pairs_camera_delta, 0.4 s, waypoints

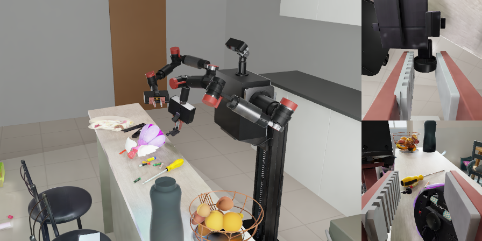R -123 -87 2069, 15 42 -89, -99 5 -14, 30. L -14 33 2011, -16 78 61, -74 -50 45, 15. Camera 837, 0 -94 -34

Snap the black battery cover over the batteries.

R: position x=+3 y=+8 z=-17 rotation rx=+0.2 ry=+0.0 rz=+0.0 grip=+1 | L: position x=+8 y=-51 z=-50 rotation rx=+17.1 ry=+13.0 rz=+16.0 grip=-15
